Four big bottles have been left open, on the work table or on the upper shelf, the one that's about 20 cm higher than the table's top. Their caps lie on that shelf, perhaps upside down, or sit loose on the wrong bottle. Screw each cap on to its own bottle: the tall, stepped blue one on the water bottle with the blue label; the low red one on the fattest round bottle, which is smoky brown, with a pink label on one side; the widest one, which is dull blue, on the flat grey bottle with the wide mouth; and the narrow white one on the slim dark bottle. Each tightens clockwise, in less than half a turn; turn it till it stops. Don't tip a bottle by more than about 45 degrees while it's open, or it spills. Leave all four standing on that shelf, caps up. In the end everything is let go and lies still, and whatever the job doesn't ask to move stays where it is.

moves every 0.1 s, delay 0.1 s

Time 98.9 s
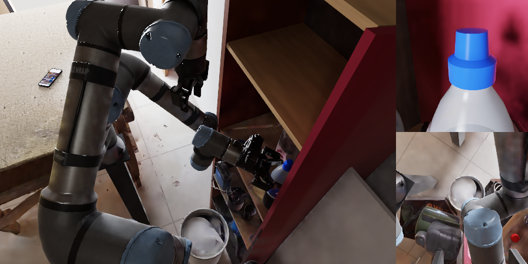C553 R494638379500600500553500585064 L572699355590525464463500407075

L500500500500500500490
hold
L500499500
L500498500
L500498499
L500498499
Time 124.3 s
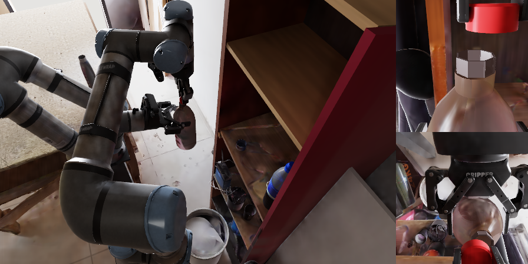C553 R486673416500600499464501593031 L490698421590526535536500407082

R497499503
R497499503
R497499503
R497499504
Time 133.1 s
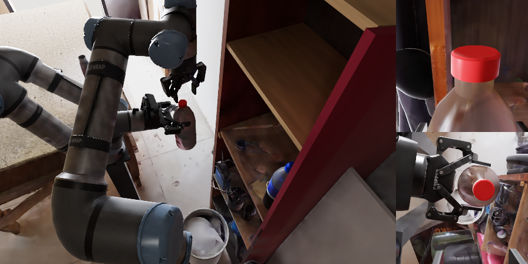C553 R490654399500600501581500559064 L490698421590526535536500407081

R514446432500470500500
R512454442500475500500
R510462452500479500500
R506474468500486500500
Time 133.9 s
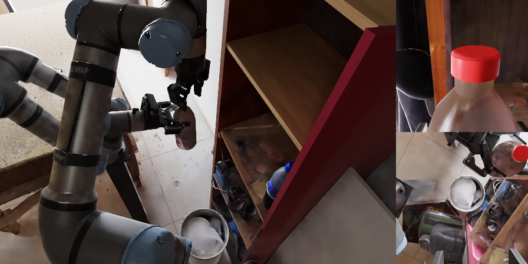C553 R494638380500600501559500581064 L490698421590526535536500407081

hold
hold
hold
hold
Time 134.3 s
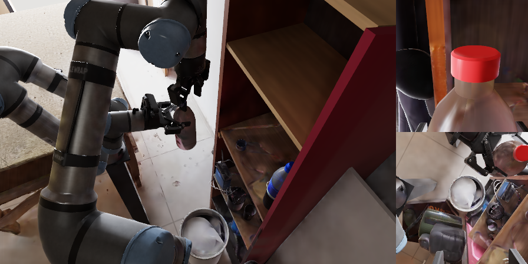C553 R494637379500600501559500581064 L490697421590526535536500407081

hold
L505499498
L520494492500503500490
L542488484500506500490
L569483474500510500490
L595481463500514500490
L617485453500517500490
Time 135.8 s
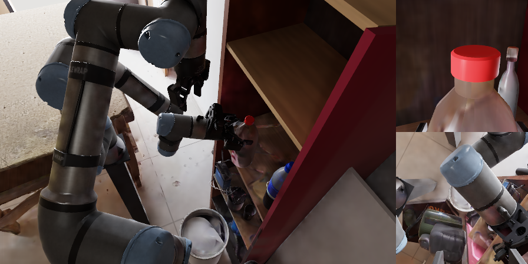C553 R494637379500600501559500581064 L552696395596526506506500400081

L561527464500510500490
L541520475500507500490
L524513485500505500490
L512507492
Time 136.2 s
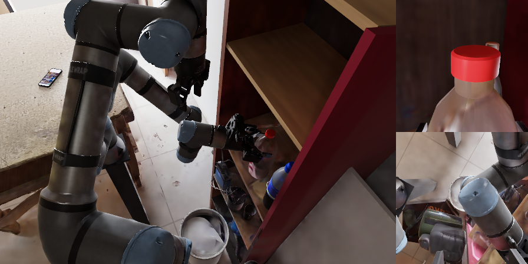C553 R494637379500600501559500581064 L566702387596526498498500400081

L506504496
L503502498
L501501499
L501501500
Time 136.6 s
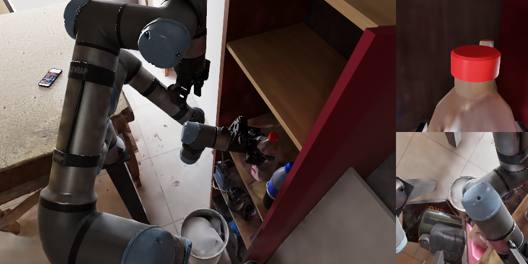C553 R494637379500600501559500581064 L567703386596526496496500400081

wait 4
L499501500
L499502500
L499503500
L500504500
L500505500
L500505500
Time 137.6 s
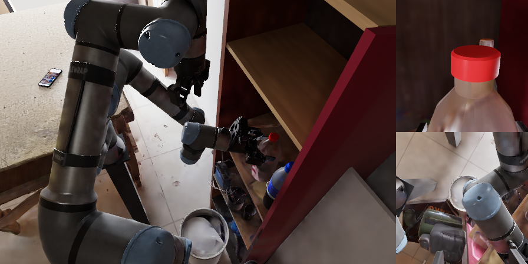C553 R494637379500600501559500581064 L567703386596526496496500400081

L500504500
L500504500
L499504500
L499504500
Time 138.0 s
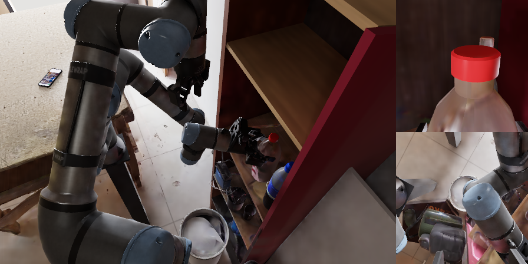C553 R494637379500600501559500581064 L567704386596526496496500400081

L499505500
L500505500
L500505500
L500504500
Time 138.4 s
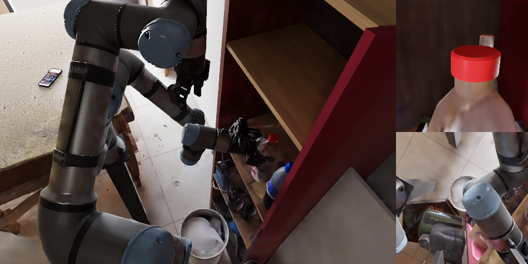C553 R494637379500600501559500581064 L567705386596526496496500400081

L500504500
L500504500
L500504500
L500505500
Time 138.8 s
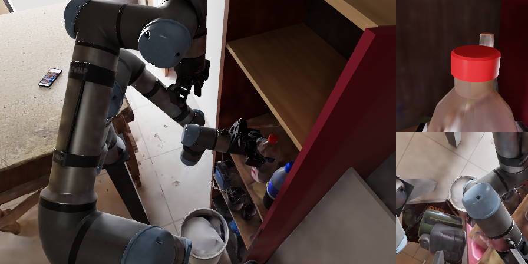C553 R494637379500600501559500581064 L567706386597526496496500400081

L499506500
L500500500
hold
L500499500
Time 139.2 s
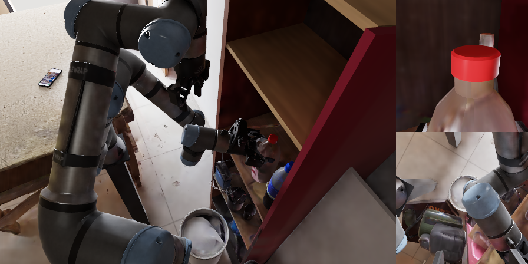C553 R494637379500600501559500581064 L567706386597525496496500400081

L500498500
L500497500
L500497500
L500497500
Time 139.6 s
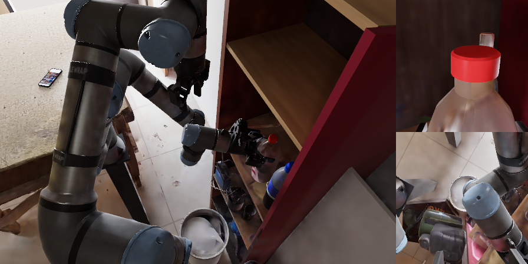C553 R494637379500600501559500581064 L567706386596526496496500400081

L500498500
L500498500
L500498500500500499514
L500498500500500499507
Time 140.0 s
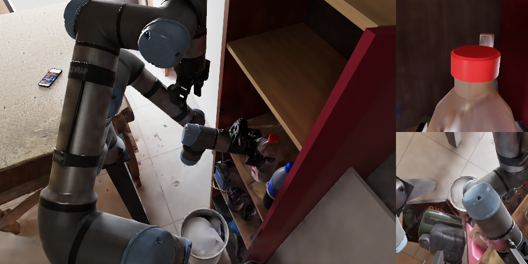C553 R494637379500600501559500581064 L567705386596526496496500400081

L500499500500500499507
L500499500500500499507
L491494500500500500505
L482488501
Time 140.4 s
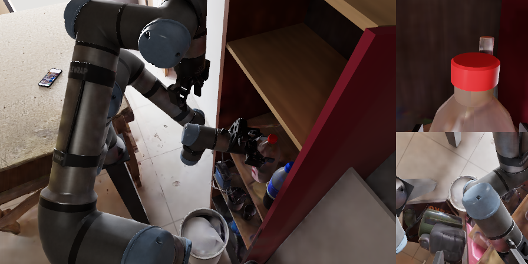C553 R494637379500600501559500581064 L567704386597525496496500400088

L465475502
L450464502
L448463502
L450465502
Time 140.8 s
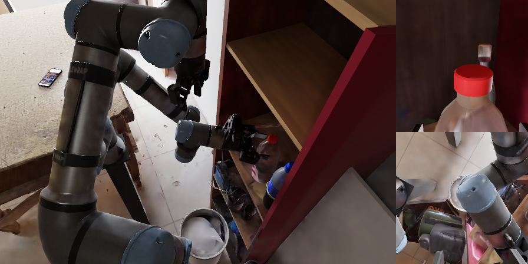C553 R494637379500600501559500581064 L559697387597525497497500400088

L463476501
L476485500
L486493499
L493498499
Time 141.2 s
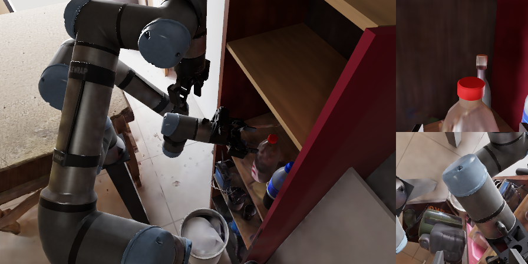C553 R494637379500600501559500581064 L551691387597525497497500400088

L497500499
L498501499
L499502499
hold
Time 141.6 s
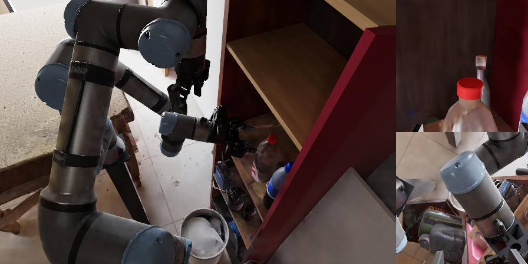C553 R494637379500600501559500581064 L550691387597526497496500400088

hold
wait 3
L496500511500498500500
L484499538500493500500
L463498576500485500500
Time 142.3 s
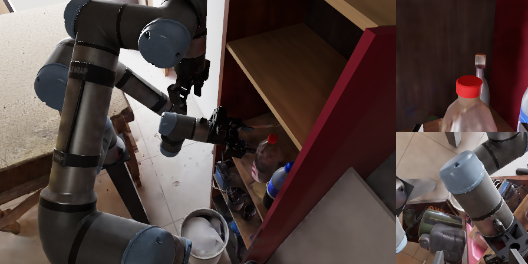C553 R494637379500600501559500581064 L549692388596526497497500400088

L436499614500476500500
L442500599500479500500
L419505614500473500500
L437506583500480500500
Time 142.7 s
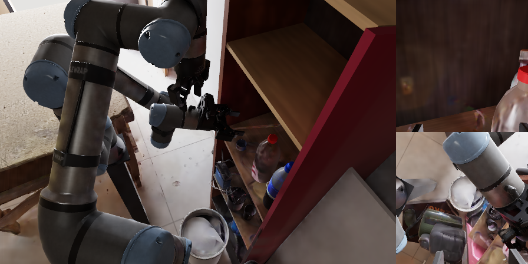C553 R494637379500600501559500581064 L536692412595526514514500401088

L416512594500474500500
L399520597500471500500
L415518577500476500500
L407524573500474500500
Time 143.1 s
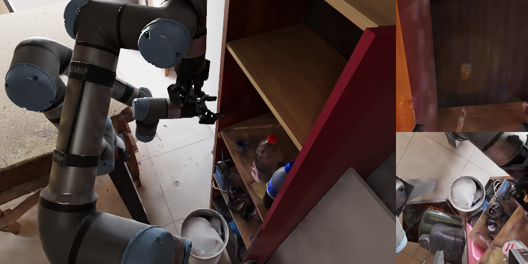C553 R494637379500600501559500581064 L516695434590527534535500406088

L412526560500476500500
L425524547500480500500
L446518532500485500500
L467511519500491500500
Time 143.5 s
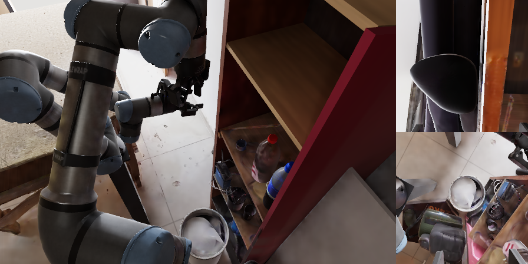C553 R494637379500600501559500581064 L496701448583527549551500414088

L482506510500495500500
L491502505
L496501502
L498500501
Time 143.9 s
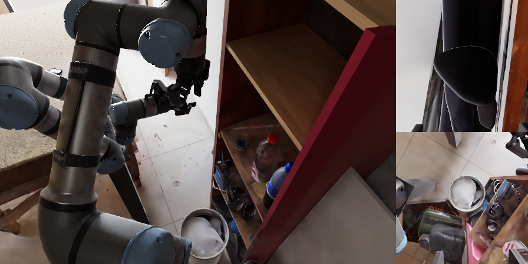C553 R494637379500600501559500581064 L492702450581527553555500416088

hold
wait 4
L501500502
L502501509500498500500
L503503520500496500500
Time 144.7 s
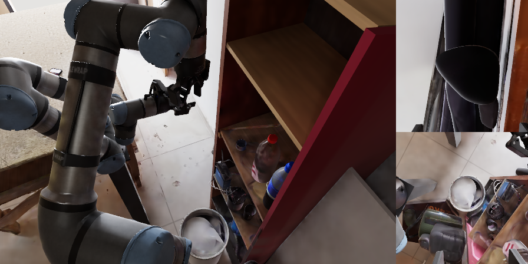C553 R494637379500600501559500581064 L492702451580527554556500417088

L503505534500493500500
L503507549500490500500
L501510565500487500500
L497513580500483500500
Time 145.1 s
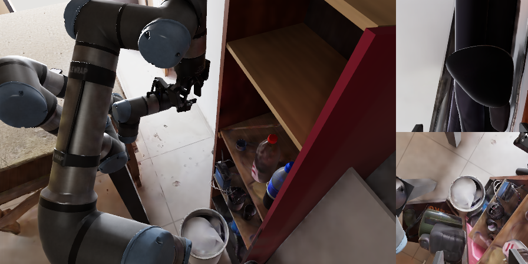C553 R494637379500600501559500581064 L492704462576527559562500421088

L490516594500480500500
L481520607500478500500
L470524617500476500500
L457528626500474500500
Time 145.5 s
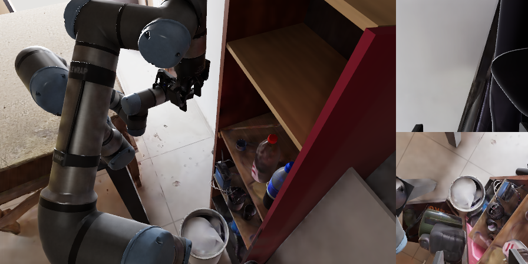C553 R494637379500600501559500581064 L489708486564528572575499434088

L462522598500480500500
L450525601500478501500
L436528604500477501500
L417534612500473501500
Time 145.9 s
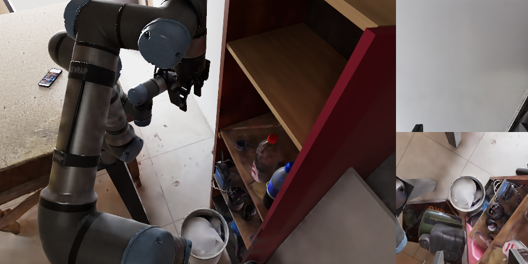C553 R494637379500600501559500581064 L479714508551528581585500447088

L430528589501478500500
L414532589501477500500
L399535586501475500500
L417528567500480500500
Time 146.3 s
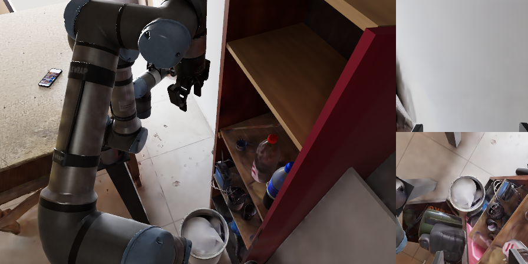C553 R494637379500600501559500581064 L457722534531528591595500468088

L400533567500478500500
L385537562500476500500
L406530547500481500500
L390535543501478500500
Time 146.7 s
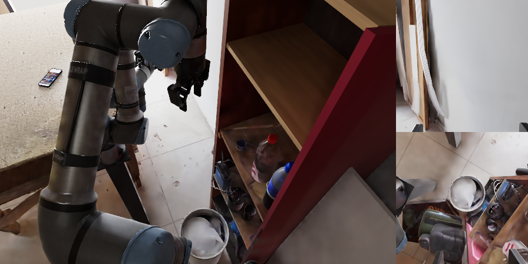C553 R494637379500600501559500581064 L435729548516528595599500484088

L380538535501477500500
L403530525501481500500
L391534518500479500500
L385536509500478500500
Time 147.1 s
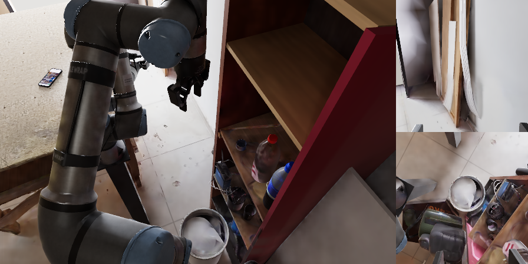C553 R494637379500600501559500581064 L409737556499527596600499501088

L375539501500476501500
L401531498500481501500
L401531491501481501500
L405531484501482500500
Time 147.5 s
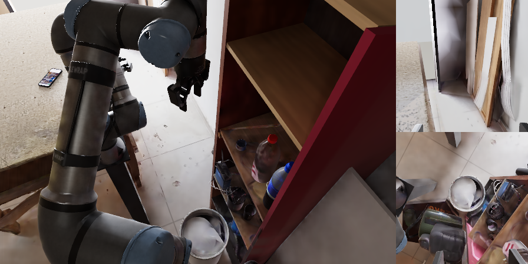C553 R494637379500600501559500581064 L383746557482527594598500519088

L405532478501481500500
L408531473501481500500
L418528471501483500500
L431524472500485501500
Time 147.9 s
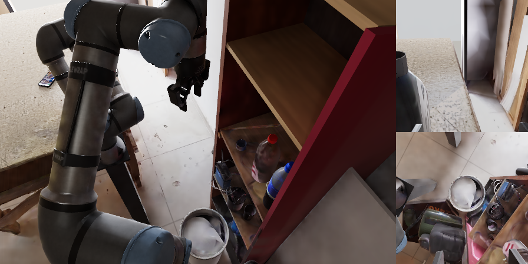C553 R494637379500600501559500581064 L360753551467526591594499534088

L446519476500488501500
L462514482500491501500
L476509488500495500500
L486505493
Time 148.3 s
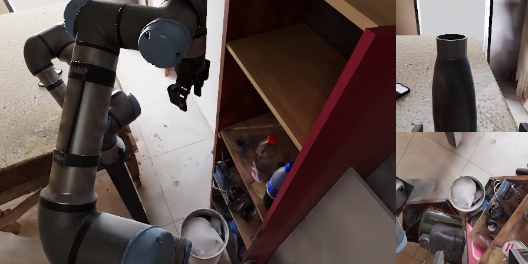C553 R494637379500600501559500581064 L348757546458526587590500543088

L493503496
L497501498
hold
hold
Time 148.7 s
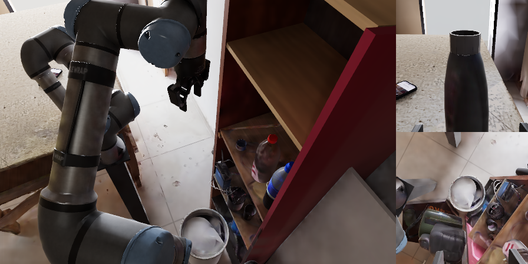C553 R494637379500600501559500581064 L346758545458526587590500544088

hold
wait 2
L497501503500504500500
L494501506500507500500
L490502511500510500500
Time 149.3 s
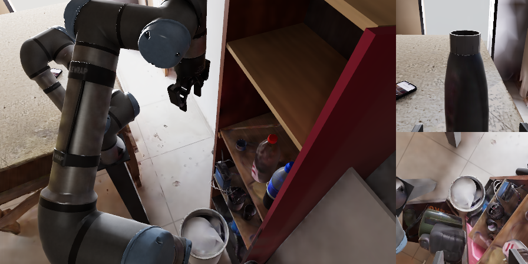C553 R494637379500600501559500581064 L346758545460526588591500542088

L488501515500511501500
L486501518500512501500
L486500520500512501500
L488500516500510500500
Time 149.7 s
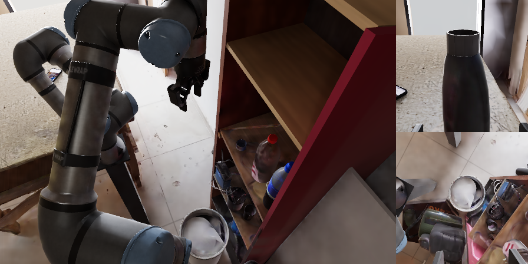C553 R494637379500600501559500581064 L343759549467526591594500534088

L490499517501507500500
L491499518501504500500
L492499521
L493499523
